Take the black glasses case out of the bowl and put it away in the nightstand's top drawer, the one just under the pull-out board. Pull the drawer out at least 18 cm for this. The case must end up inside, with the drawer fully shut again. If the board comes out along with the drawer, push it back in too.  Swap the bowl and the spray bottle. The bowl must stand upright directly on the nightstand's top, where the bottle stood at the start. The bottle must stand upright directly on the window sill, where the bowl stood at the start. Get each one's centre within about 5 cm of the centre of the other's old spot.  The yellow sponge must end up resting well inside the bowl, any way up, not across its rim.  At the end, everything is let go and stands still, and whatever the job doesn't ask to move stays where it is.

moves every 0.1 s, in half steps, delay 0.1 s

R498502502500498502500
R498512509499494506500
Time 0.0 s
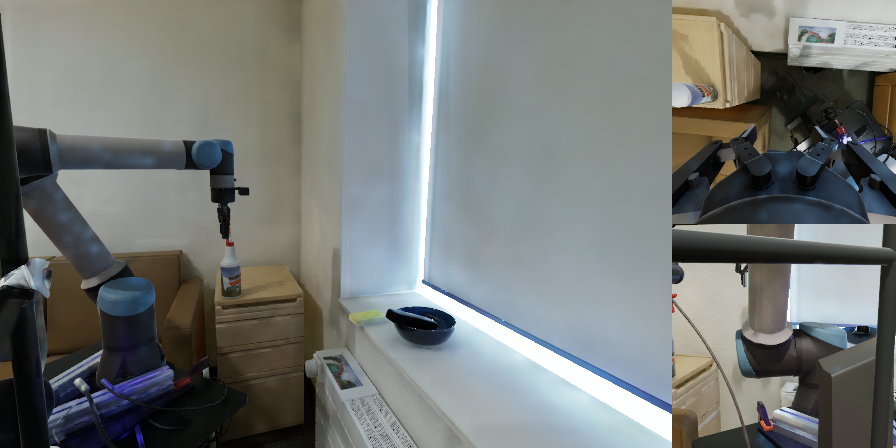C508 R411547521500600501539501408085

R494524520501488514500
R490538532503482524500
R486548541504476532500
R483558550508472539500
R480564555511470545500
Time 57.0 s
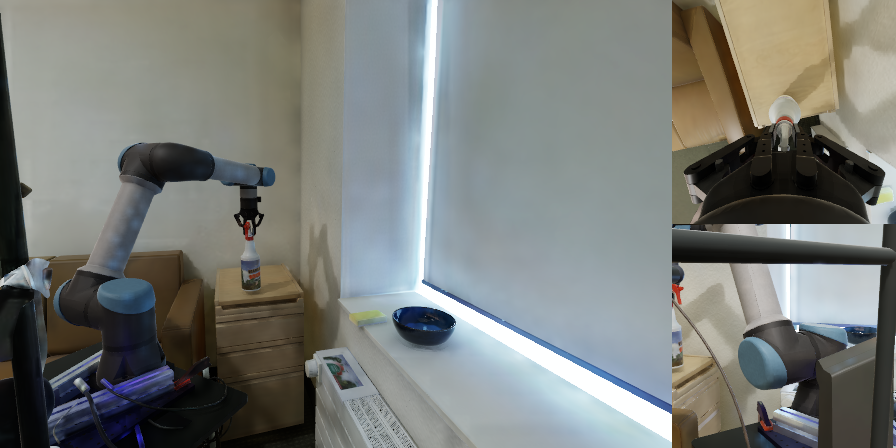C508 R409561624500600500600500508026

R623514537498516500490
R556510516498508500490
R513508504
R500506500
R500506502
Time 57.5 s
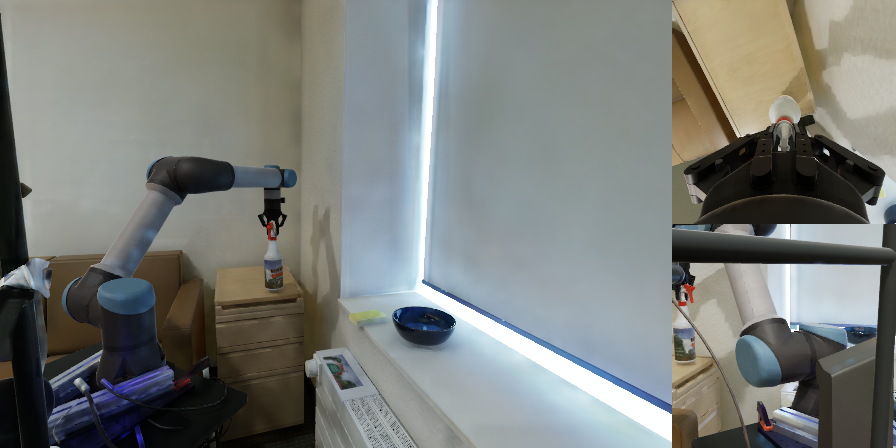C508 R429562630500600500600500498026

R500504502
R500506502
hold
hold
R498510500
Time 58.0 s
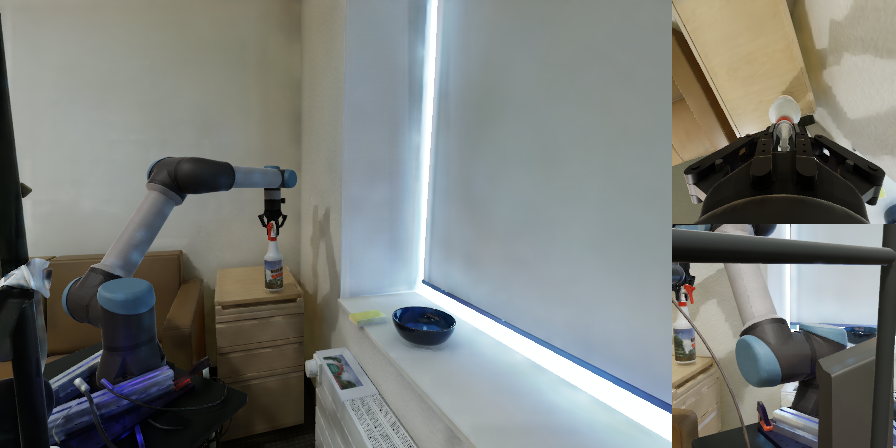C508 R430563630500600500600500498026

R498516500
R500520500
R500518500
R500512500
R500508500
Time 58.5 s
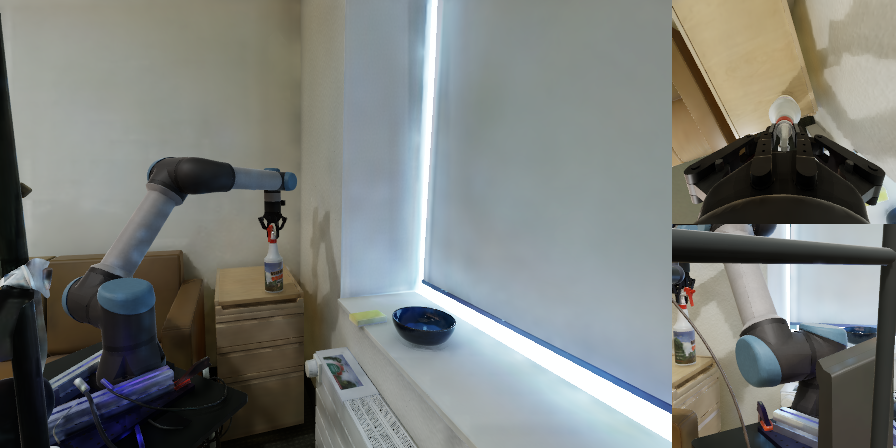C508 R429566630500600500600500498026

R500504498500500500540
R500504498500500500540
R500502498500500502540
R500500500500500502540
R500488500500500500539
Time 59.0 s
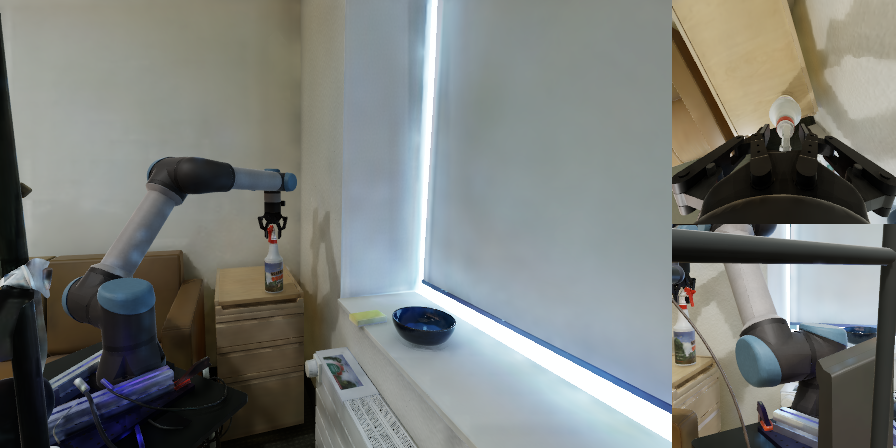C508 R429566630500600500600500498052

R500476500500500500527
R500466500500500500515
R498464500
R500464500
R500468500
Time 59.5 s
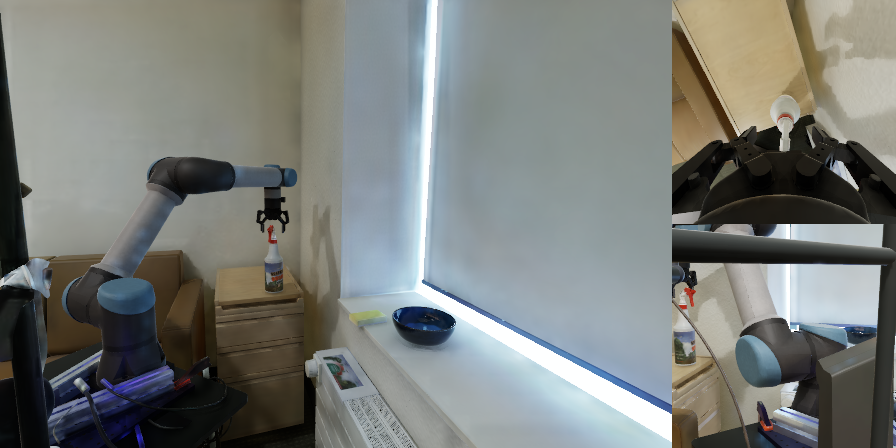C508 R429561630500600500600500498085

R500466500
R500464500
R500462502
R500464502
R500466502
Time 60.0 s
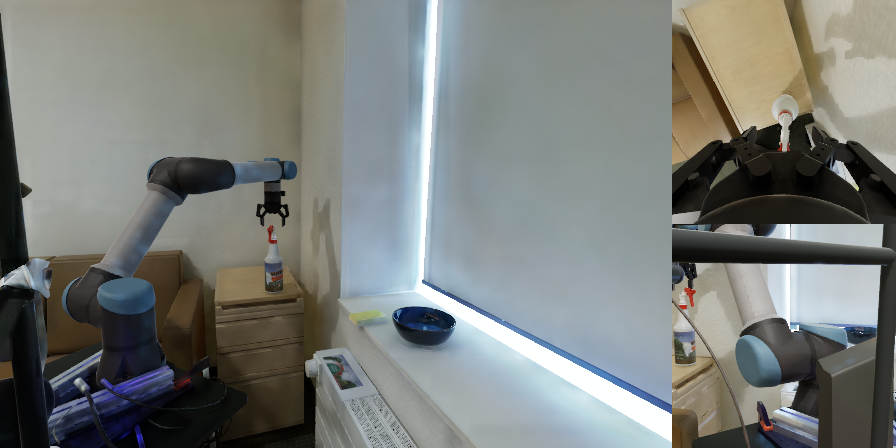C508 R429553630500600500600500498085

R500470500
R500482500
R498494500
hold
hold
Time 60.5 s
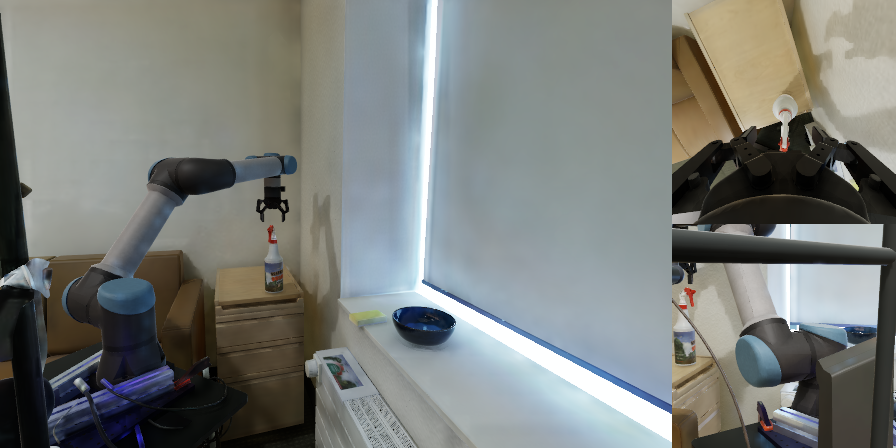C508 R429549630500600500600500498085

R510496490
R535484459500508500500
R569468411500518500500
R592452364500528500500
R603446327502534500500
R596448300502538500500
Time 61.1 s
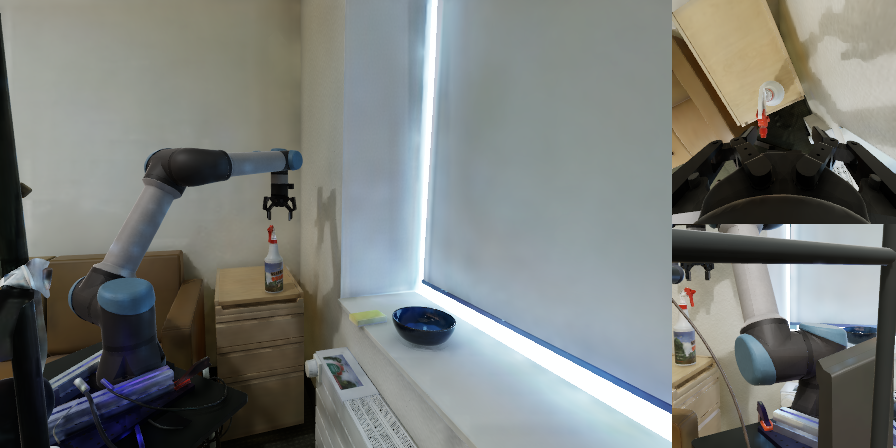C508 R442544613500600499599500486085

R581458285502540500500
R559470285500538500500
R537484299502536498500
R518494328502532498500
R503500367502526500500
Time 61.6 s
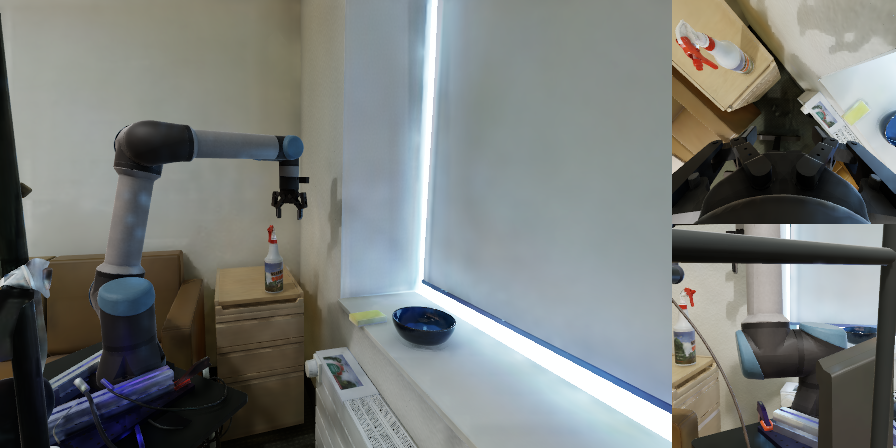C508 R457538566500600499590500457085

R498500415500516500500
R497498462500506500500
R500498490
hold
hold
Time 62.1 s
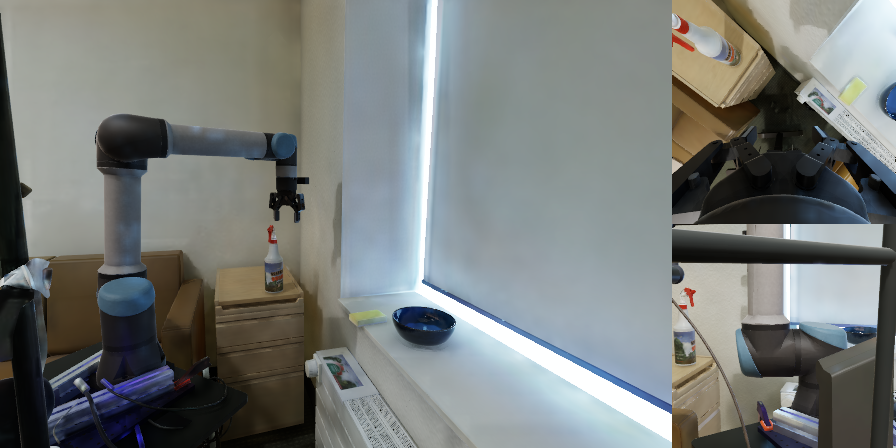C508 R457538551500600499586500449085

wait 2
R522514500502506500500
R587556500500518500500
R671618488500536500500
R737678463500552500500
R667628466500538500500
R672652441500540500500
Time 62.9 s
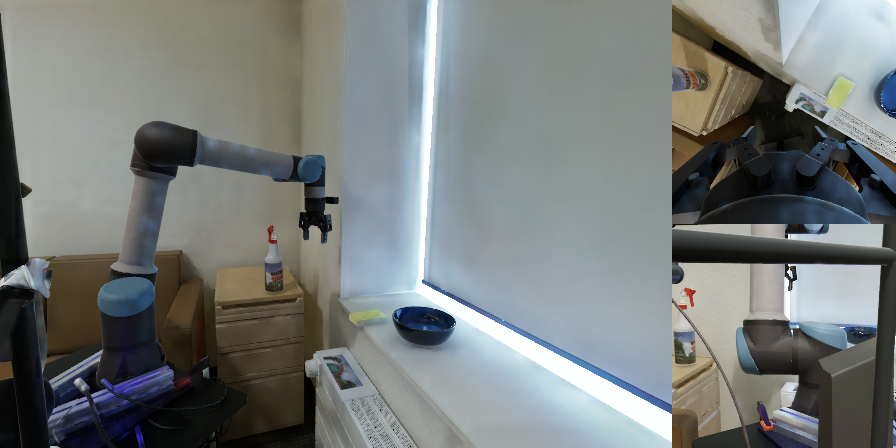C508 R488560548500600500572500431085

R687682411500546500500
R659660418500540500500
R626648415500536502500
R606634415500532500500
R603638411500532500500
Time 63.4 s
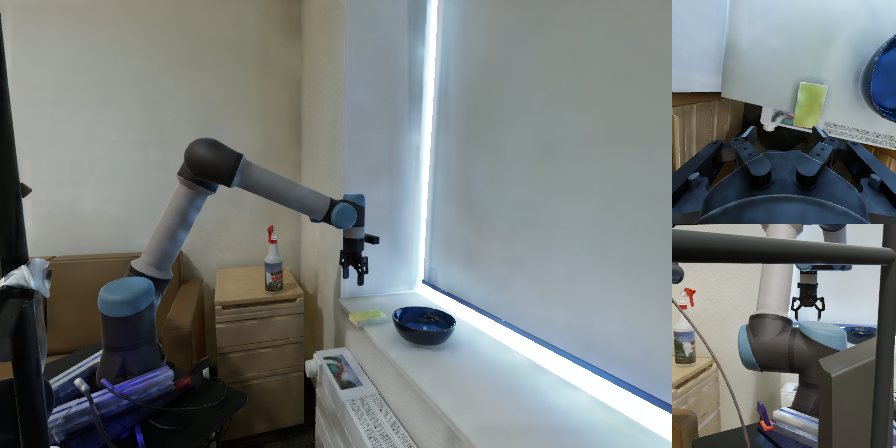C508 R522594531500600500549500413085

R543560457500514500500
R510516490
hold
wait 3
R502512502
R503524504
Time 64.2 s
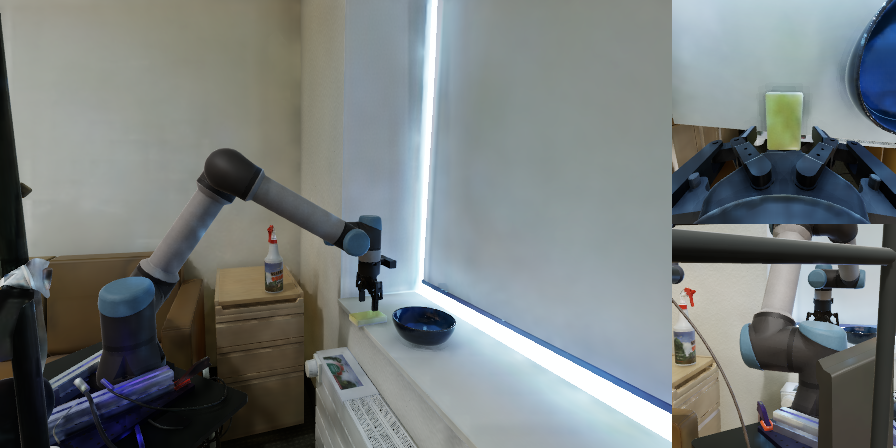C508 R531606523500600500540500408085

R502522502
R498524502
R498528500
R498536500
R498536500
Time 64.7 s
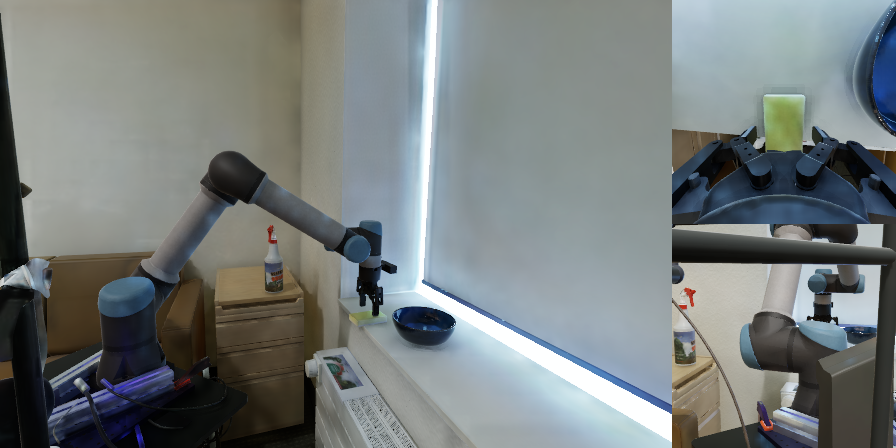C508 R532611523500600500539500408085

R496526501
R496522499
R496518499
R496518501500500500460
R496512501500500500460
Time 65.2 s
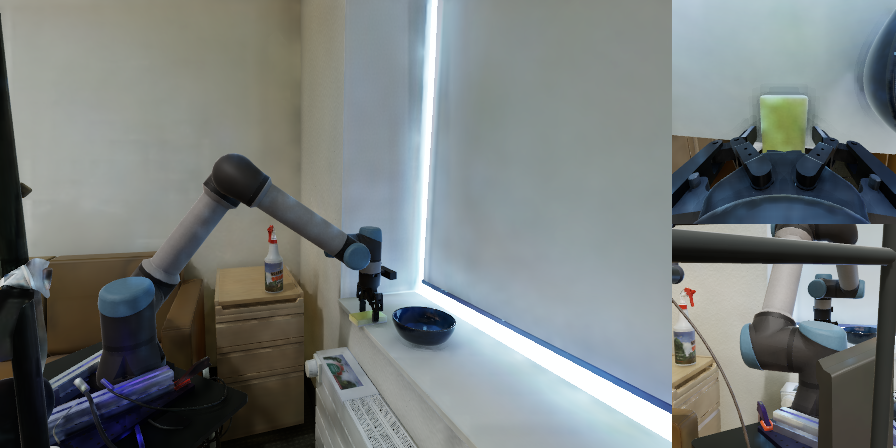C508 R532616523500600500539500408084

R496508501500500500460
R496506499498500502460
R496506499498500502460
R496504501500500502460
R498498502500500500460
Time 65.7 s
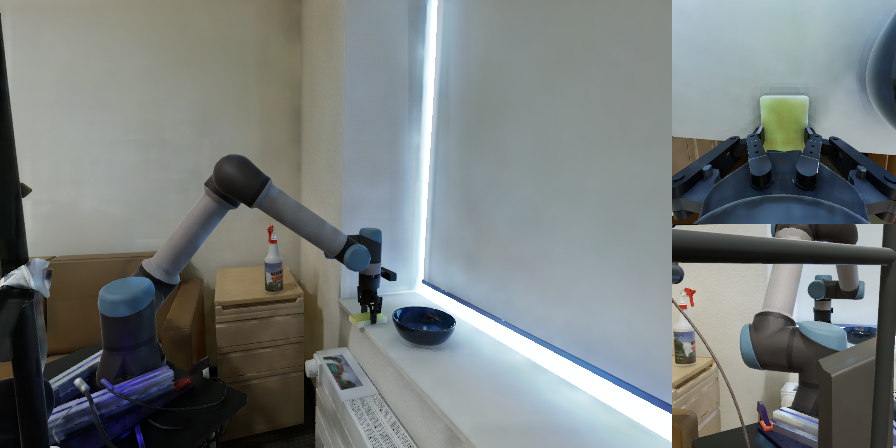C508 R531617523500600500539500408055

R498490500
R498478498
R500468500
R500462500
R502460500
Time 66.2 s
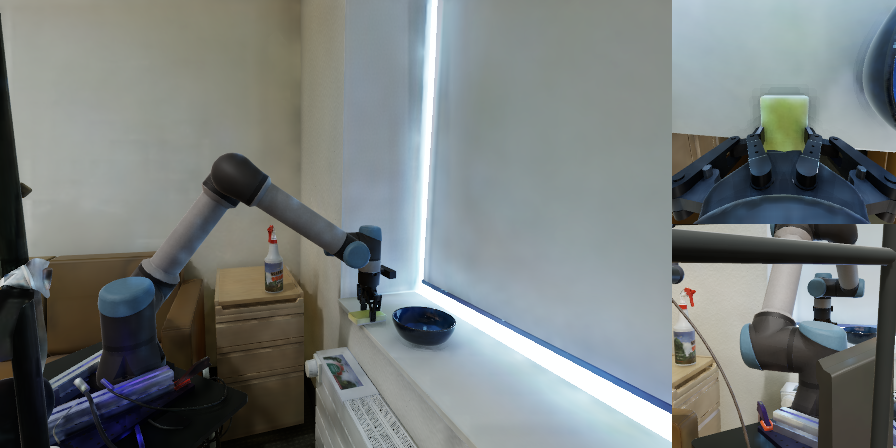C508 R531614523499600500539500408055

R502458500
R504458501
R502460502
R502460502
R502458500
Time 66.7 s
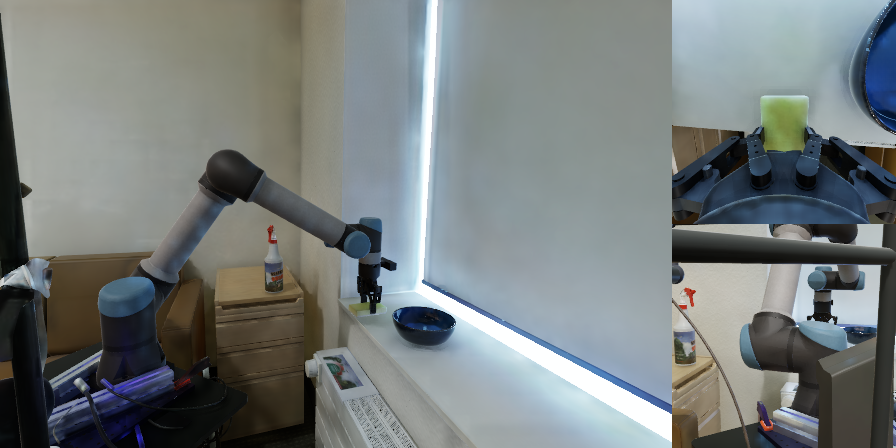C508 R531607523499600500539500408055

R504458501
R502458502
R502458502
R502456500
R502458500
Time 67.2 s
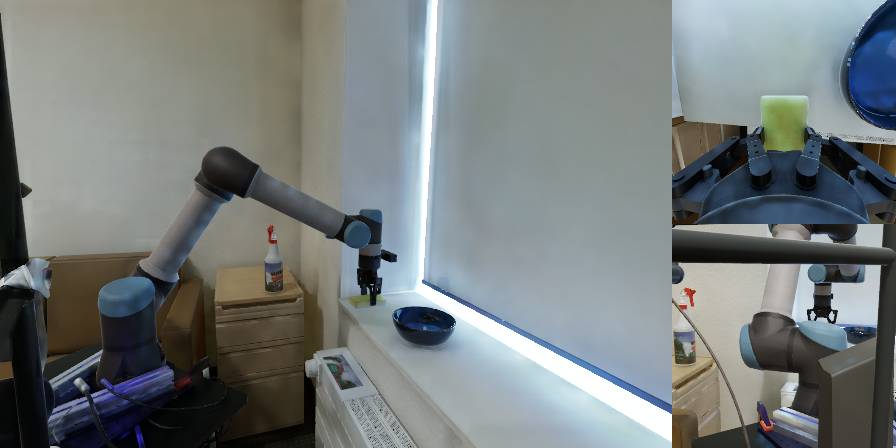C508 R531600523499600500539500408055

R502470500
R502482500
R502490500
R502490500
R502494500
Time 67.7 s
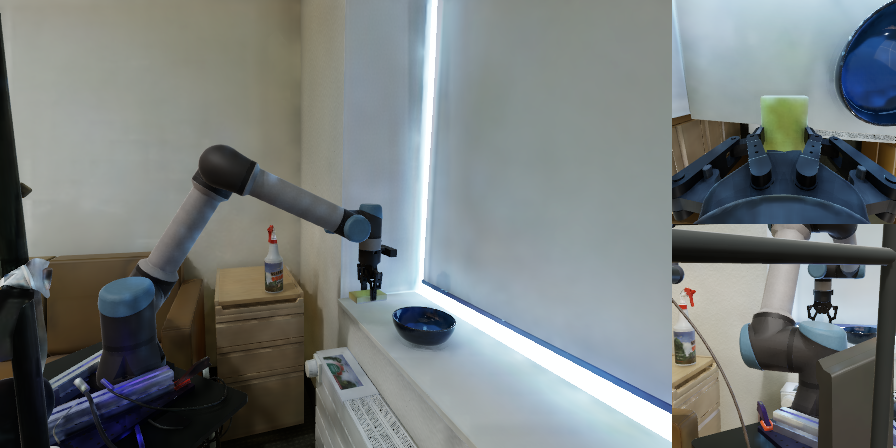C508 R531596523500600500539500408055

R502496500
hold
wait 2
R520500488
R569498458500496500490
R629500416500492500490
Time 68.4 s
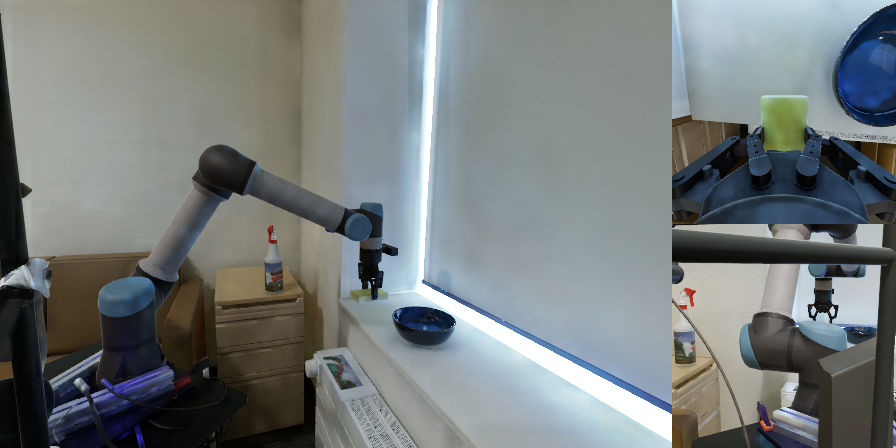C508 R533595522500600500539500408055

R666504377500490500490
R668510356500490502490
R640514361500492502490
R591516401500494502490
R540514454
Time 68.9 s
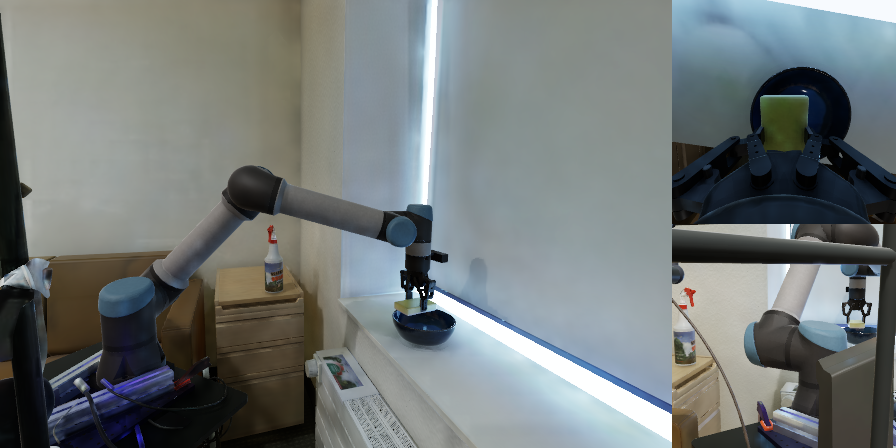C508 R567595494500600500546500411055

R508512488
R498512500
R498510500
R498510500
R498510500
R500508500
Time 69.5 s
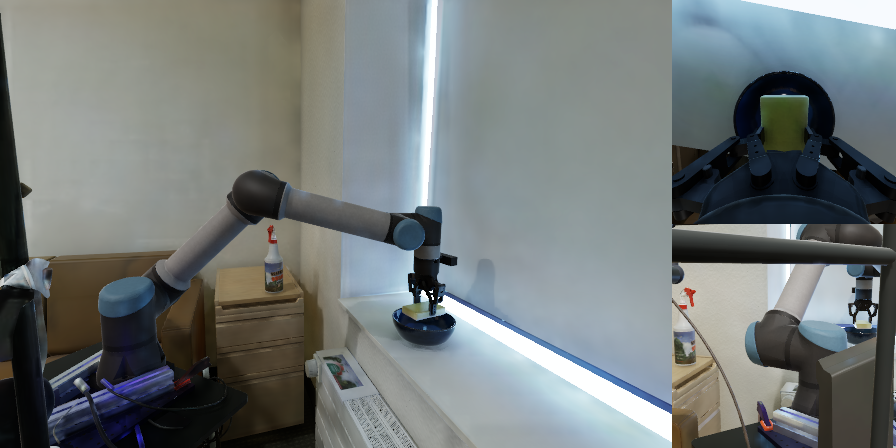C508 R570595491500600500547500412055

R500506500
hold
hold
hold
R500512500
R500524500
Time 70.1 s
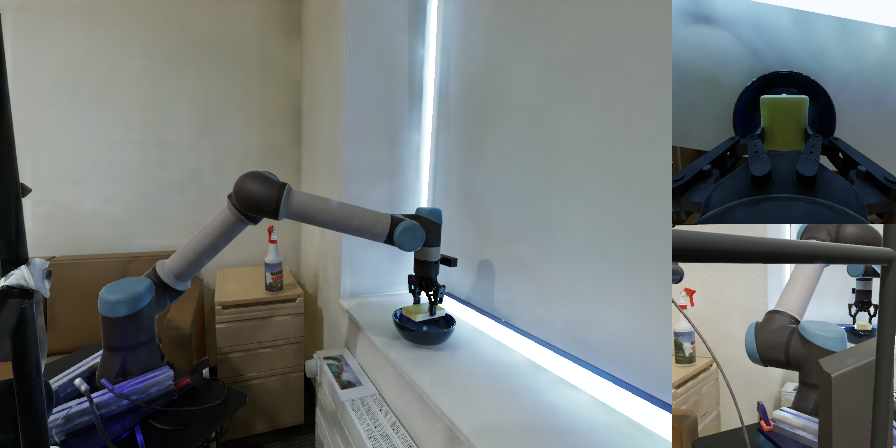C508 R570596491500600500547500412055

R500534500
R498534500
R498526500
R498526500
R500528502
